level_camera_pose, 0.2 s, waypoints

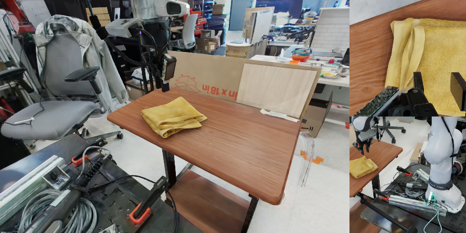R -50 189 463, 2 100 -3, -58 3 82, 34. Camera 332, -4 54 84, 100 7 0
R488547366502600497442503582034

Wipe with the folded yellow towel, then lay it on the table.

R490557358505600493442508581034
